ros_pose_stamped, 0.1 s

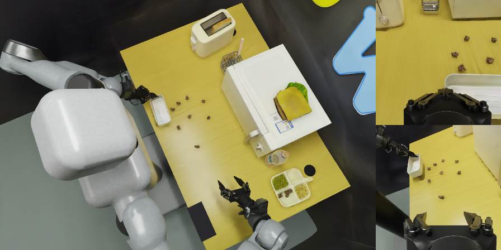R 335 -234 234, -8 72 -69, 95 -16 -28, 77. L 220 299 69, 67 -10 -74, -10 -99 4, 1. Camera 163 -211 1361, 10 23 -97, 91 -42 0
right_pose: {position: {x: 0.3345, y: -0.2341, z: 0.2339}, orientation: {x: -0.737, y: -0.551, z: -0.197, w: 0.338}}
right_gripper: {position: 0.0775}
left_pose: {position: {x: 0.2198, y: 0.2990, z: 0.0694}, orientation: {x: 0.931, y: -0.040, z: 0.361, w: 0.038}}
left_gripper: {position: 0.0014}

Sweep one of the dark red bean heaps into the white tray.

right_pose: {position: {x: 0.3397, y: -0.2222, z: 0.2244}, orientation: {x: -0.732, y: -0.552, z: -0.200, w: 0.346}}
right_gripper: {position: 0.0767}
left_pose: {position: {x: 0.2092, y: 0.2909, z: 0.0695}, orientation: {x: 0.931, y: -0.033, z: 0.362, w: 0.035}}
left_gripper: {position: 0.0000}
